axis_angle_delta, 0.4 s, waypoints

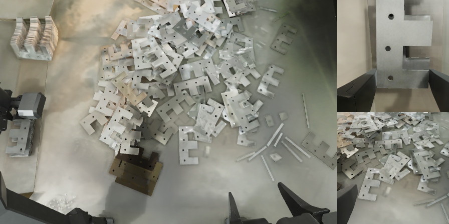R 105 -148 208, 81 16 -56, 18 -98 -2, 86. L 282 389 42, -18 -2 -98, 1 100 -2, 45. Camera 139 6 615, 27 -1 -96, 0 -100 1

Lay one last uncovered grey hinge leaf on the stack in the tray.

left position: -0.8 0.6 -1.4; rotation: 0.18 0.03 0.98 3.5; gripper: 6.2
